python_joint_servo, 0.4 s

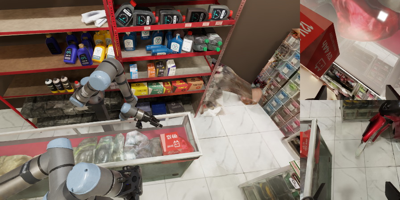R joints -72 -53 -112 -79 81 16, 367 -459 412, 46 -2 -89, -2 -100 1, 88. L joints -116 -132 -125 49 97 135, 549 16 65, 84 -27 -47, -6 81 -58, 88. Camera 395 -570 1141, 7 61 -79, 99 -12 0
right.servo_j([-1.261, -0.925, -1.962, -1.370, 1.407, 0.287])
right.gripper.move(0.088)
left.servo_j([-2.019, -2.304, -2.175, 0.850, 1.692, 2.363])
left.gripper.move(0.088)

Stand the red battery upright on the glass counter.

left.servo_j([-2.028, -2.305, -2.169, 0.845, 1.694, 2.358])
